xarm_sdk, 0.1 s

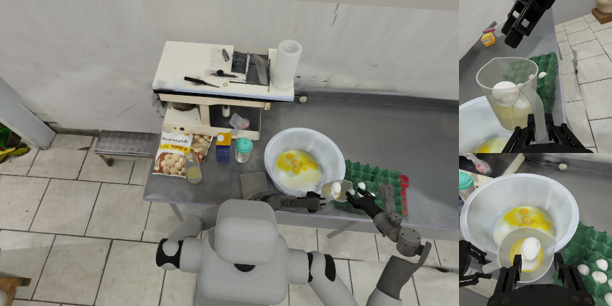R 307 -436 326, 81 32 -49, 38 -93 1, 45. L 291 -340 234, 21 -94 -27, -94 -11 -33, 15. Camera -94 43 1288, 48 3 -88, 9 -100 1
right.set_servo_cartesian([307.1, -436.1, 325.8, 178.7, -60.5, 23.4])
right.set_gripper_position(527)
left.set_servo_cartesian([291.0, -339.6, 233.5, -129.2, -65.2, -131.2])
left.set_gripper_position(180)

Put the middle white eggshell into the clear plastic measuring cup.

right.set_servo_cartesian([315.0, -489.6, 307.8, 178.9, -62.6, 15.2])
right.set_gripper_position(559)
left.set_servo_cartesian([290.9, -339.7, 233.3, -129.2, -65.1, -131.1])
left.set_gripper_position(0)
